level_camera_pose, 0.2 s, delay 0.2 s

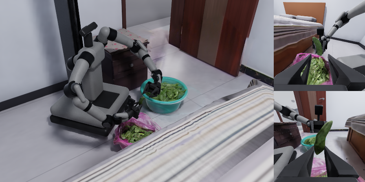R 18 1000 1307, 62 -9 78, 79 9 -61, 29. L 66 962 1367, -58 5 -81, -81 -12 58, 49. Camera 1346, 0 56 83, 100 0 0
R505750577562491578579509439029 L516741592442505419419488558049

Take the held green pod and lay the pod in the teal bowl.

R505750577562491578579509439026 L512740582440510420423466554053
